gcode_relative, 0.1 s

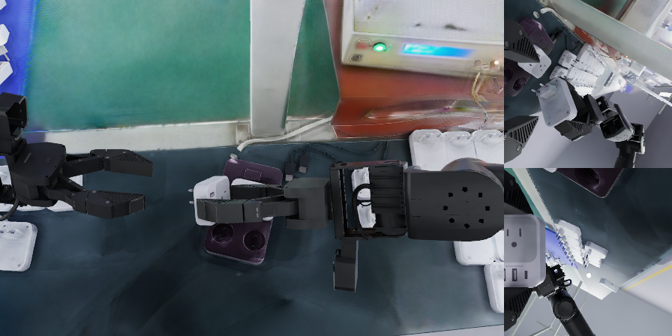R 320 61 169, 11 95 -30, -44 32 84, 82. L 348 156 169, -9 -98 -17, -85 -1 53, 68. Camera 168 3 757, 32 -1 -95, -3 -100 0

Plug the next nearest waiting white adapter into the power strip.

T1 G91 G1 X-2.8 Y-3.4 Z-2.9 A-2.2 B1.1 C-1.0 S40.7
T2 G91 G1 X-0.4 Y2.3 Z-1.0 A1.4 B-4.1 C-1.3 S102.2
